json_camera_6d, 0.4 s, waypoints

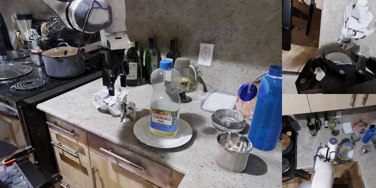R -86 -13 773, 2 91 42, 42 -39 82, 81. Camera 624, 0 -91 -42
{"arm": {"position": [-0.086, -0.013, 0.773], "rotation": [-0.908, -0.160, 0.388, 0.419, -0.385, 0.822], "gripper": 0.081}}

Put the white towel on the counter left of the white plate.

{"arm": {"position": [-0.130, -0.016, 0.705], "rotation": [-0.975, -0.026, 0.221, 0.212, -0.410, 0.887], "gripper": 0.085}}
